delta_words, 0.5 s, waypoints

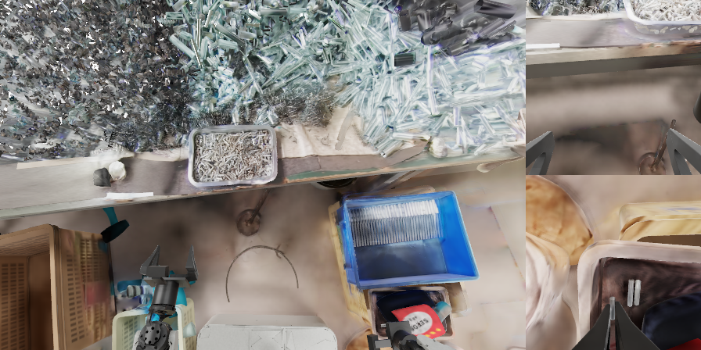R 419 1059 -252, 1 100 -1, -9 1 100, 4. L -250 785 15, 0 36 93, 100 1 -1, 89. Camera 792, -1 96 28, 100 1 0

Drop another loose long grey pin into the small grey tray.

R left 1 up 1 away 3 tipaway 0 open 40 L right 0
